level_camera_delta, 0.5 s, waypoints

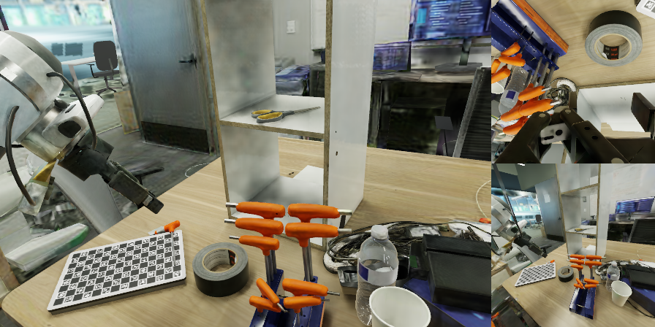R -195 292 501, 56 81 17, -50 17 85, 60. Camera 553, -4 41 91, 100 9 0

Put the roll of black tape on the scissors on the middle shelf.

R590684527531525480501
